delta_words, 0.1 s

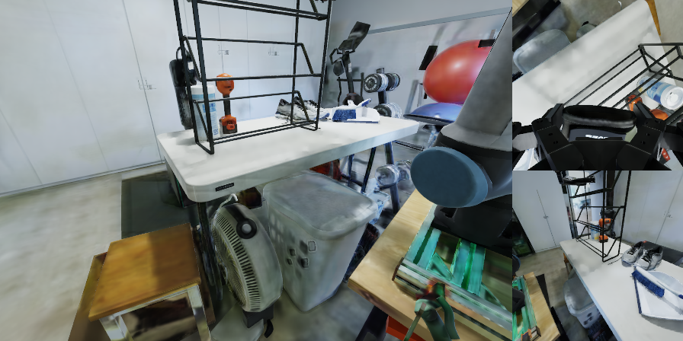R 207 -231 745, -28 96 6, -96 -28 1, 78. Camera 260, -1 43 90, 100 2 0

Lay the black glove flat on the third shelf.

R left 33 away 49 ccw 4 close 10
